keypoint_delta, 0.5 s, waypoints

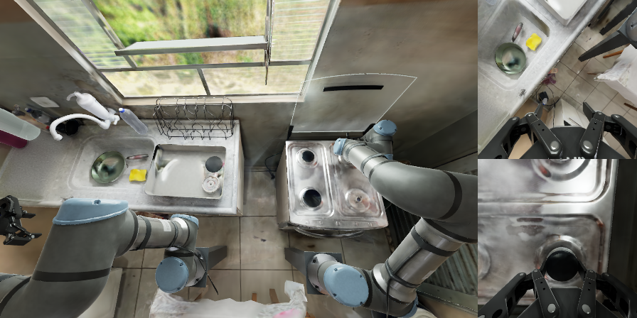R 559 1048 415, 0 100 0, 4 0 100, 69. L -829 700 31, 0 100 -1, 62 0 -79, 88. Camera 1083, -8 93 37, 100 8 0

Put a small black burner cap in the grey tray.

R496476498502501538499501459 L500500500
